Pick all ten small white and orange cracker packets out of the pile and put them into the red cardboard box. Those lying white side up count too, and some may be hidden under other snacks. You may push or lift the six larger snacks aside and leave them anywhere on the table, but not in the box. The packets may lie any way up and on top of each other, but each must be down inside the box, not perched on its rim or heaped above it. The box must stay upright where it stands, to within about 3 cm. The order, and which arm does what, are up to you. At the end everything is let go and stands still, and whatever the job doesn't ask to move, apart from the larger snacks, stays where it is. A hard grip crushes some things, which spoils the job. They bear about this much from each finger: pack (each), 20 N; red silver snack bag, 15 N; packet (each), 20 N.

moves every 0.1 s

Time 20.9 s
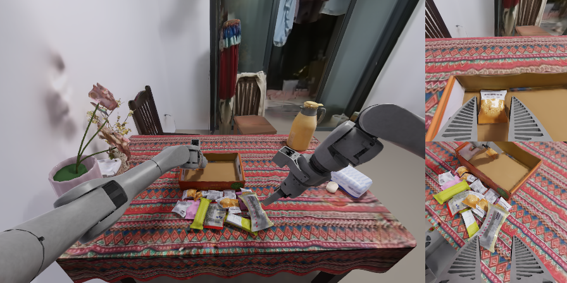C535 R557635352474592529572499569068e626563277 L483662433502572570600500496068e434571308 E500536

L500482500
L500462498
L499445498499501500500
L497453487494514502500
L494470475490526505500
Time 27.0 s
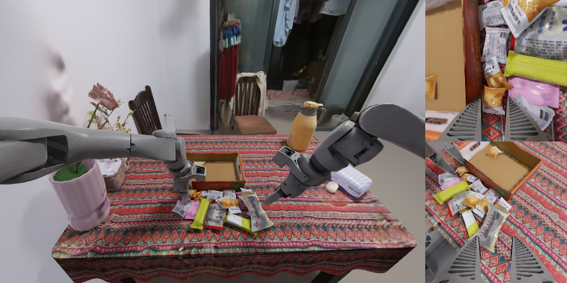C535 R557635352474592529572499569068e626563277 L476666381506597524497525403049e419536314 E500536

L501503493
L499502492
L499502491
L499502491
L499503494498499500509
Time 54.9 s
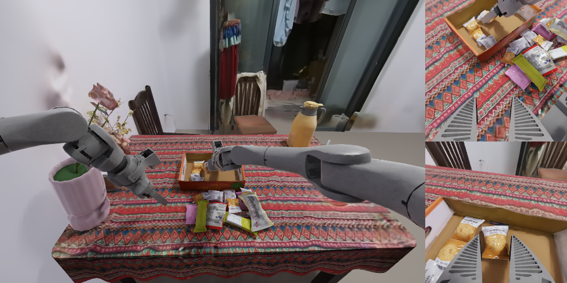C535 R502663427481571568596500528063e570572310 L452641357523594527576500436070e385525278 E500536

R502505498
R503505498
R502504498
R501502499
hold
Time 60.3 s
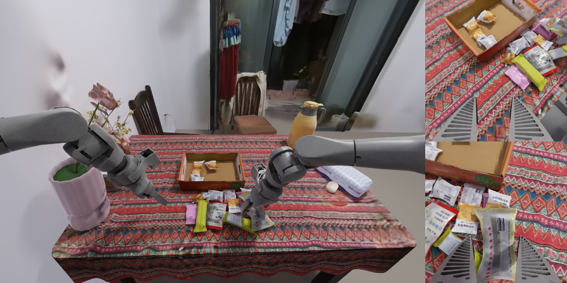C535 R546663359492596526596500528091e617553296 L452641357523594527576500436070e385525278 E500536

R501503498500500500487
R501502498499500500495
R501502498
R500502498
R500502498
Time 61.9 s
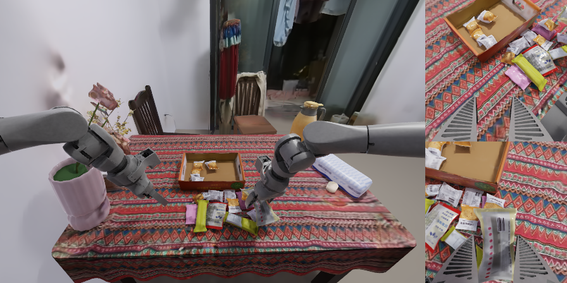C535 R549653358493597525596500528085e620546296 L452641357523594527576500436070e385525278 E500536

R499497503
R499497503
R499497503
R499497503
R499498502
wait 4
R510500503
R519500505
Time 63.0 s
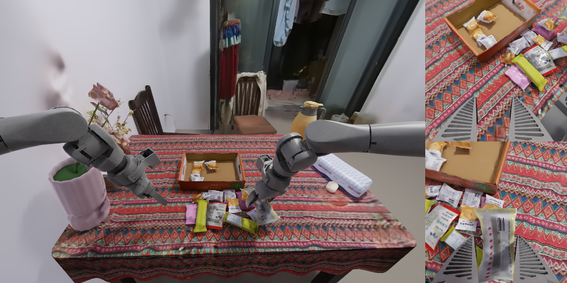C535 R550652359492596525596500528085e621546294 L452641357523594527576500436070e385525278 E500536

R541500511
R558501515
R569506516
R570510515
R548523509
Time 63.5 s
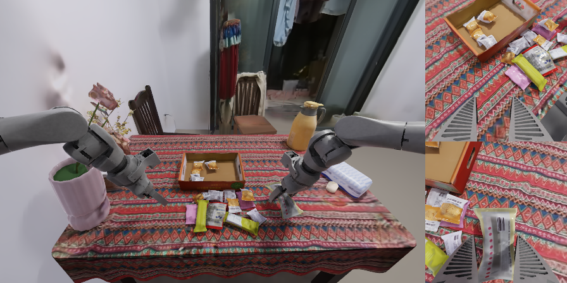C535 R577655367492596526596500529085e626545286 L452641357523594527576500436070e385525278 E500536

R526535504
R508535498
R503530495
R500517496499500500511
R501509496499500500511
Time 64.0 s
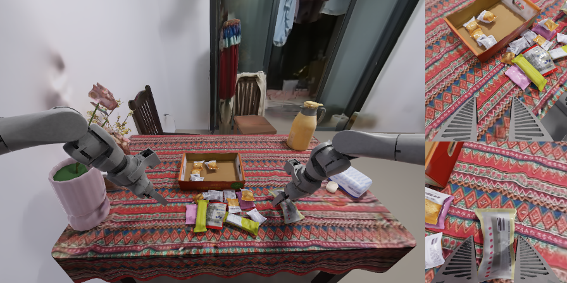C535 R581665368492596526596500528091e625548286 L452641357523594527576500436070e385525278 E500536

R501505497500500500507
R501504498
R501504497
R502505497
R502504498
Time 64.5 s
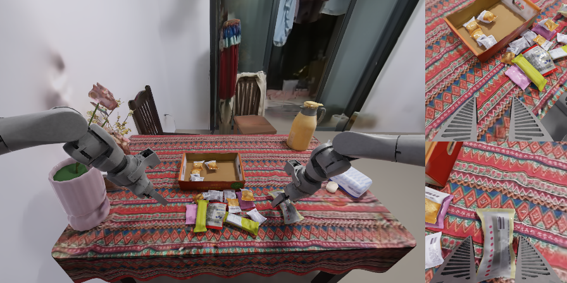C535 R581666368492596526596500528094e626548286 L452641357523594527576500436070e385525278 E500536

R501502499
hold
hold
R500492500
R500483500
R499460500
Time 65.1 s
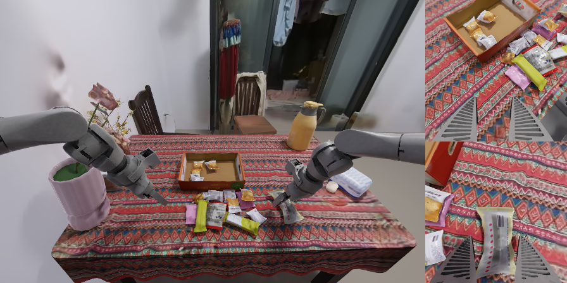C535 R582662366493597525596500528094e626547286 L452641357523594527576500436070e385525278 E500536

R499442502
R482443510501503500500
R465454514501506500500
R445476519501508500478
R436493522502509500478
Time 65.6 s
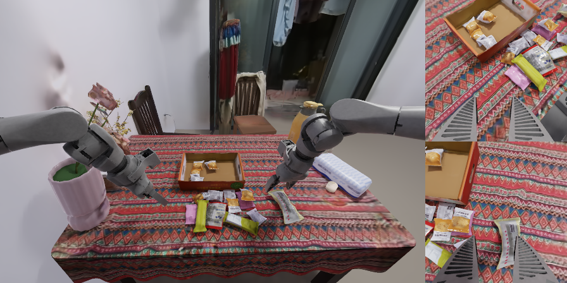C535 R567644371495597526598500518076e622541293 L452641357523594527576500436070e385525278 E500536

R434503519501510500491
R436505516500510500500
R451503512500507500500
R466502508500504500500
R484500504e489494510
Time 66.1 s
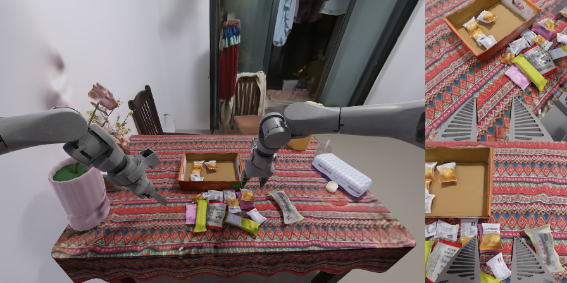C535 R544646376499596526600499505071e609544306 L452641357523594527576500436070e385525278 E500536

R492499502e496492505
R497496503
R498496502
R499498500
R499498500
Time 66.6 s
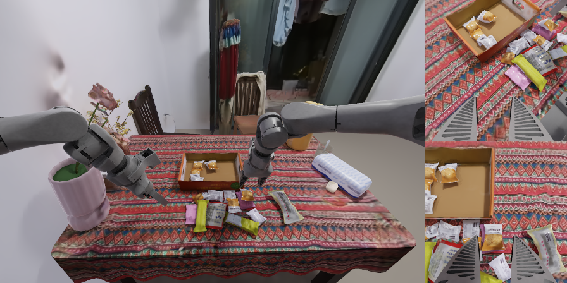C535 R543646377499596527600499504071e608542308 L452641357523594527576500436070e385525278 E500536

hold
hold
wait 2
R498508500
R497515499
R498528499
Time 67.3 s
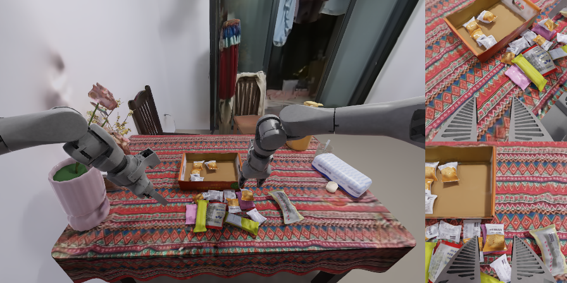C535 R542649377499596527600500504071e607543308 L452641357523594527576500436070e385525278 E500536

R499536499e492505505
R500533498e493500505
R498518505
R498512506
R501516502
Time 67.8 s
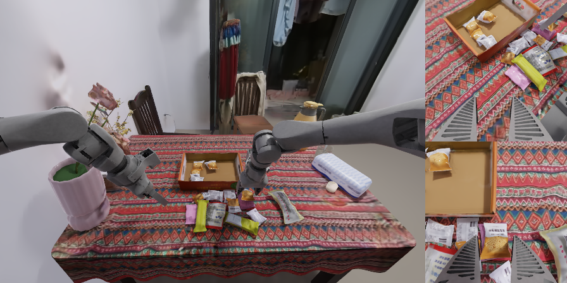C535 R542661376499596527600500504071e605545309 L452641357523594527576500436070e385525278 E500536

R501511500
R501505500e498496502
R501502500e499495502
R499498503
R498499503
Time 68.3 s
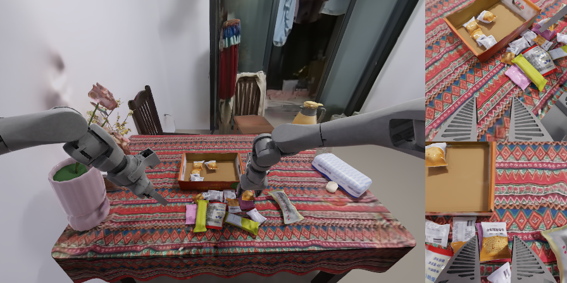C535 R542663376499596526600500504071e604545310 L452641357523594527576500436070e385525278 E500536

R499499502
R499499501
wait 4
R499501501500500500485
R499502501500500500485
R500502501500500500487
R500502500500500500495
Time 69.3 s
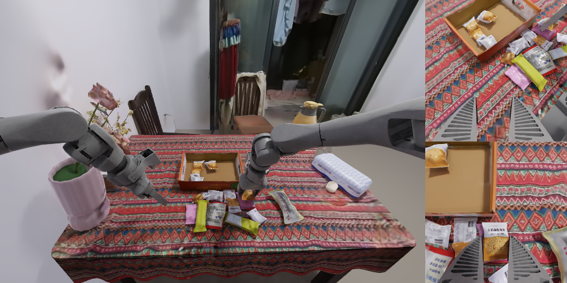C535 R542663376499596527600500504054e604545310 L452641357523594527576500436070e385525278 E500536

R500502500
R500502500
R500502500
R501501500500500500507
hold
R501491500
R501482500
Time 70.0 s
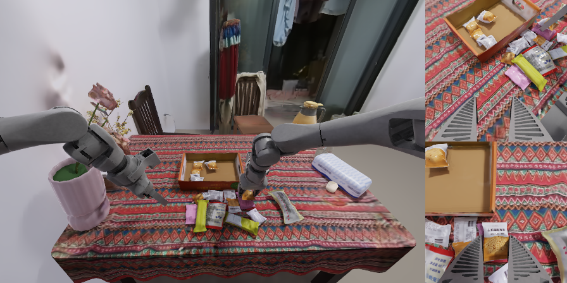C535 R542662376499596527600500504054e604544310 L452641357523594527576500436070e385525278 E500536

R498462502e504471503
R496449504e503463504
R497452508
R497465506
R498482502
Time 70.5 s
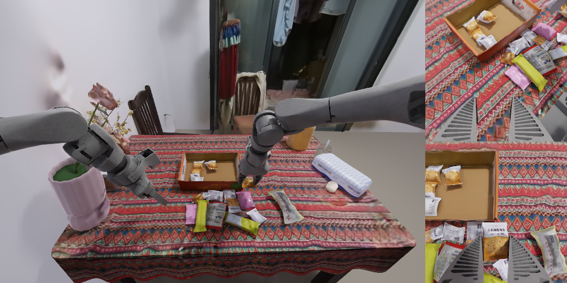C535 R540644378499596527600500504054e605533311 L452641357523594527576500436070e385525278 E500536

R500492501e499489501
R501498499e499492501
hold
hold
hold
hold
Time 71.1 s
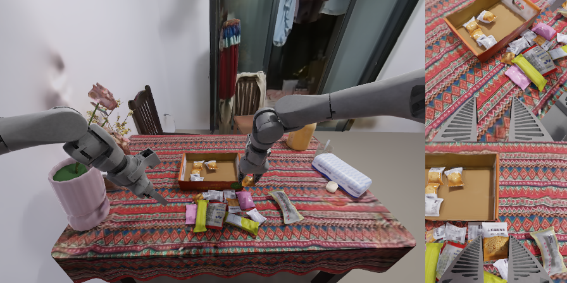C535 R540643378499596527600500505054e604531311 L452641357523594527576500436070e385525278 E500536

hold
hold
hold
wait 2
R496500508503500500500
R493500517505500500500
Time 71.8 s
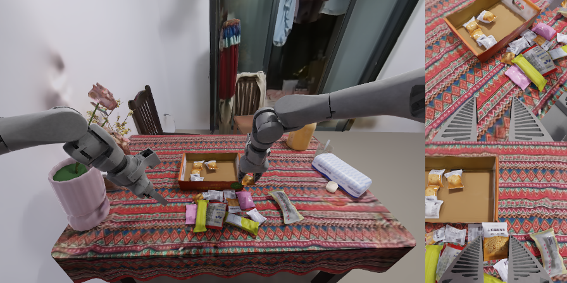C535 R540642380499596529600500504054e603531312 L452641357523594527576500436070e385525278 E500536

R485501536510499500500
R479502551514499500500e480505512
R473501559517499501500e476510513
R474502561518499500500
R474504561517499501500
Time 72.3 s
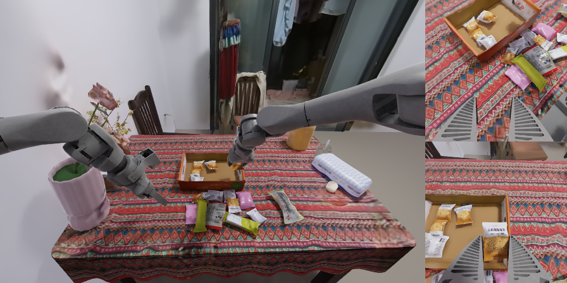C535 R530642408498585553600499505054e593536316 L452641357523594527576500436070e385525278 E500536

R472504560517499501500
R474518554515499501500
R475533547513499501500
R485544524507499500500
R493548504e480544491
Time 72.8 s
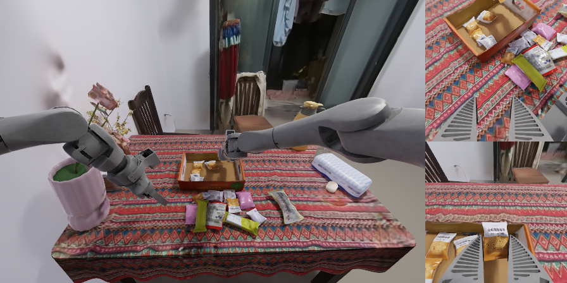C535 R520653431497571570600499506054e578552318 L452641357523594527576500436070e385525278 E500536

R497538497e488534491
R499532494
R498517496500500500514
R497506498500500500511
R498502499500500500506
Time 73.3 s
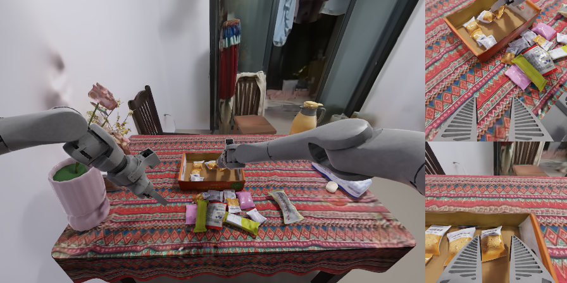C535 R520662430497571570600499506064e575560316 L452641357523594527576500436070e385525278 E500536

hold
hold
hold
hold
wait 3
R500492500
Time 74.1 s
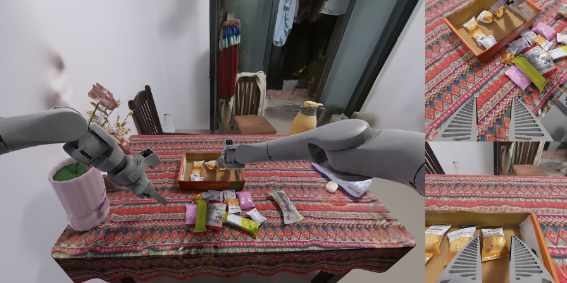C535 R520662429497571570600499506064e576559316 L452641357523594527576500436070e385525278 E500536

R500483500
R501461500
R502446499500499501500
R509453480496495501500
R518468460492492500500e551468492
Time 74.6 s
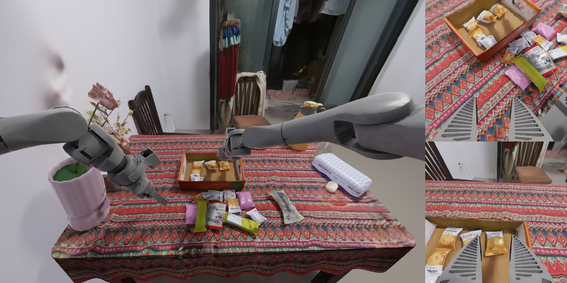C535 R521646423493574566599499511064e587547317 L452641357523594527576500436070e385525278 E500536

R525485446489490498500e553476484
R527495443489489498500
R527499442489489498500
R526500441489488498500
R524499442489488497494
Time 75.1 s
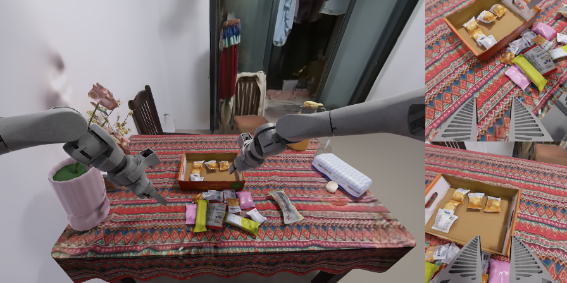C535 R533645393485586548595500531062e608538308 L452641357523594527576500436070e385525278 E500536

R524500441489489496494e529492477
R523499441490489496500e526496477
R524502439490488496500
R523503442490489496500
R521501446490490495500
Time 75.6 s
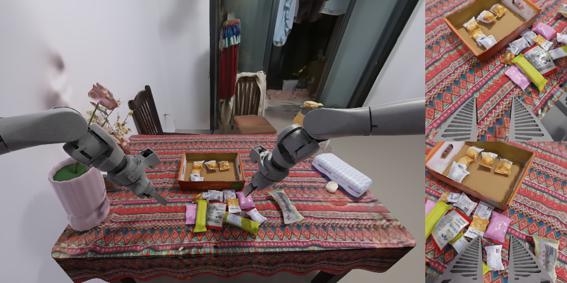C535 R544645364484595529587499550057e619534299 L452641357523594527576500436070e385525278 E500536

R514500460493492496500
R509499473496494498500e508503491
R505500487498498500500e505505494
R502502493
R500502496
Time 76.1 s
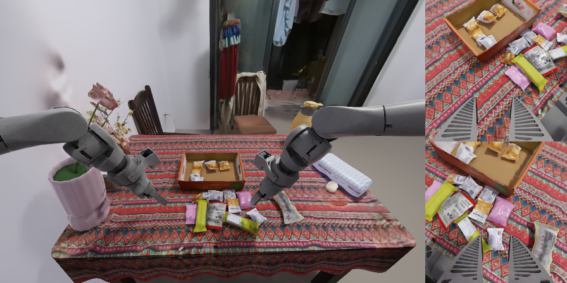C535 R548645355485596523583500555057e621534296 L452641357523594527576500436070e385525278 E500536

R500502497
R500502497
R500502497
R500501497
R499501498
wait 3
R500510501
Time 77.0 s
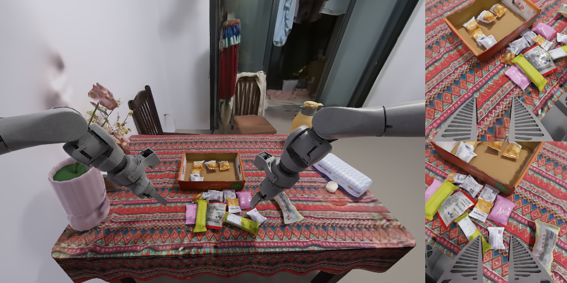C535 R548646354485596523583500555057e621534296 L452641357523594527576500436070e385525278 E500536

R501520501
R502536503
R502547503
R501542500
R501531498
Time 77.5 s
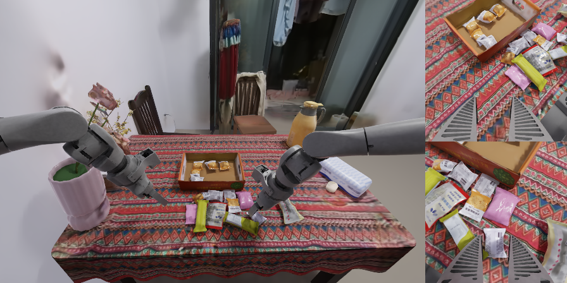C535 R548662355485596523584500555057e619541297 L452641357523594527576500436070e385525278 E500536

R500521500
R501518500e497515500
R500511501e498511500
R501505499
R502501501
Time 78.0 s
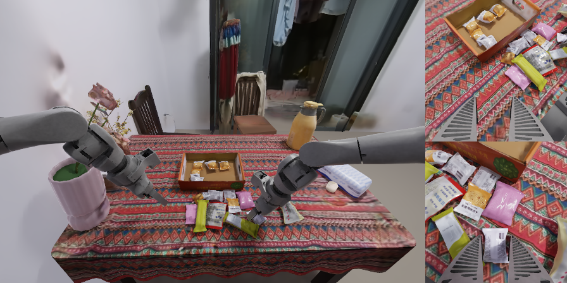C535 R548668355485596522584501555057e618545297 L452641357523594527576500436070e385525278 E500536

R501500502
R501500502
R501500502
R501499502
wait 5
R499501500500499500492
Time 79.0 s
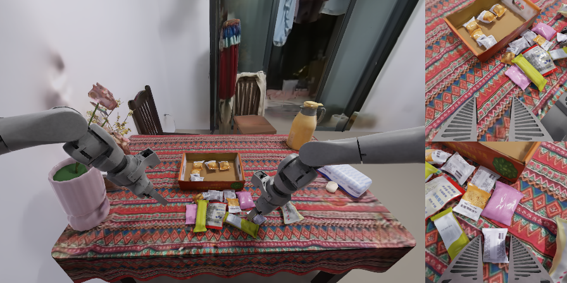C535 R548668355485596522583500555055e618545297 L452641357523594527576500436070e385525278 E500536

R497502500500499500492
R498502499500500500490
R499501499500501500494
hold
hold
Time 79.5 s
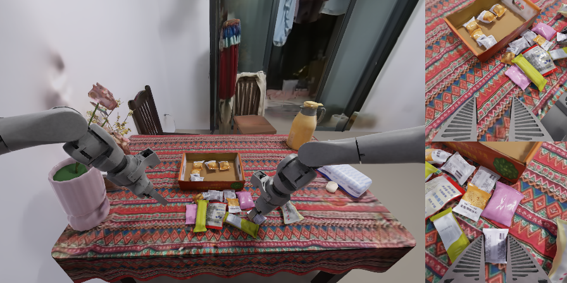C535 R548668356486596523583499556046e618546297 L452641357523594527576500436070e385525278 E500536

R498501498
R498501498500500500507
hold
R501492502
R503484505
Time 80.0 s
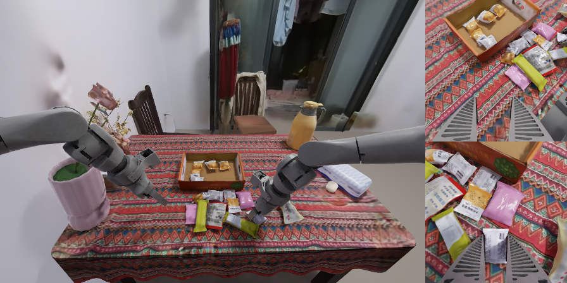C535 R548667355485596522583500555046e617545298 L452641357523594527576500436070e385525278 E500536

R497468515
R488457521
R479452535
R474452542
R478463536e475490524
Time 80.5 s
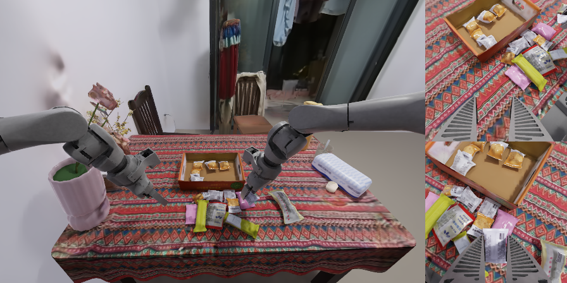C535 R539647368485596523584501555046e611537306 L452641357523594527576500436070e385525278 E500536

R485475525e481495516
R496493508
R500498502
R501498501
R501498502
R501498502
R501498502
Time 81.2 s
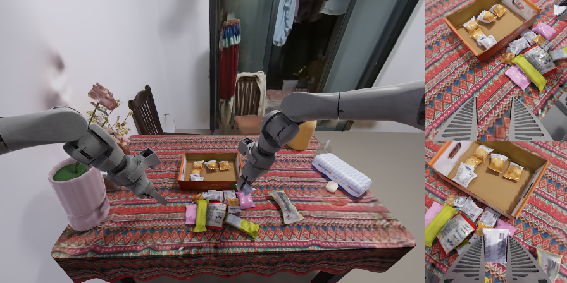C535 R536643372485596523583500555046e607536309 L452641357523594527576500436070e385525278 E500536

hold
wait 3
R494500508502502501500
R489500515504503503500
R476502531508506505500
R467503544512508507500
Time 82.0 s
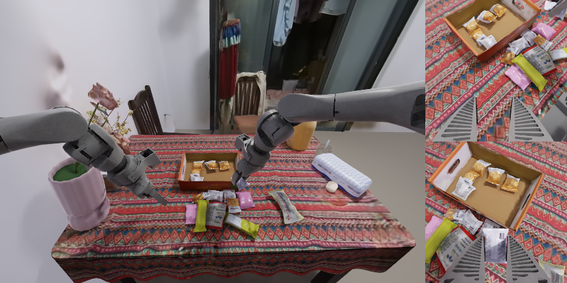C535 R529642381482593532586499550046e605538310 L452641357523594527576500436070e385525278 E500536

R461504551514509508500
R460505551515510507500
R458506551515510506500e473536507
R456506550515510507500e468540506
R461523542513509506500
